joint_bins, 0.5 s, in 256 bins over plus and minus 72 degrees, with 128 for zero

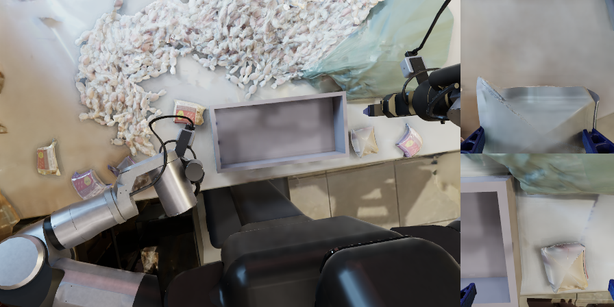R joints -32 -77 11 -122 -87 106 -43, 278 -328 203, 1 0 -100, -4 -100 0, 103. L joints -45 81 -60 -142 67 79 41, 191 240 89, -2 -1 -100, -44 -90 1, 76. Camera 314 152 914, -13 -8 -99, -14 -99 9

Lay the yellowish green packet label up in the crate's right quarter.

128 128 128 128 128 128 128 255 122 128 139 132 143 135 133 86
